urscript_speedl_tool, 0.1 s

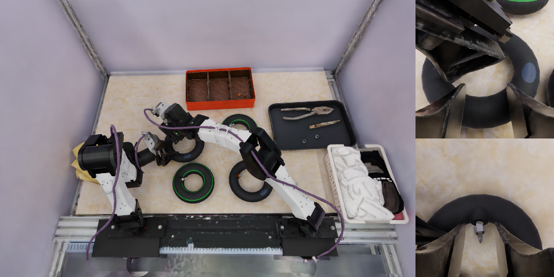R -178 921 533, -55 71 44, 59 -4 80, 35. L -180 926 470, 82 12 56, 56 -1 -83, 50. Camera 979, -3 88 48, 100 4 0

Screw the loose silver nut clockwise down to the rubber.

speedl(in_tool([0.000, 0.000, 0.000, 0.00, 0.00, 0.00]), a=5) # right
rq_move(153) # right
speedl(in_tool([0.000, 0.000, 0.000, 0.00, 0.00, 0.00]), a=5) # left
rq_move(105) # left
